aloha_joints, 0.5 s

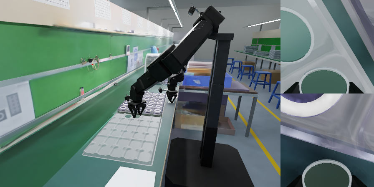R joints -26 13 95 -95 -48 -67 65, 198 -2 16, 1 1 -100, 37 -93 -1, 46. L joints 40 -49 -82 74 64 1 -53, 376 346 28, 1 1 -100, -50 -87 -1, 45. Camera 113 1248 472, 25 -92 -31, -97 -26 0
[0.706, -0.855, -1.423, 1.284, 1.125, 0.017, -0.927, 0.45, -0.453, 0.224, 1.657, -1.667, -0.831, -1.178, 1.140, 0.46]

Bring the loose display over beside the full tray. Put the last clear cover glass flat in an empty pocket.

[0.705, -0.854, -1.425, 1.282, 1.121, 0.013, -0.926, 0.60, -0.453, 0.224, 1.657, -1.667, -0.832, -1.174, 1.140, 0.57]
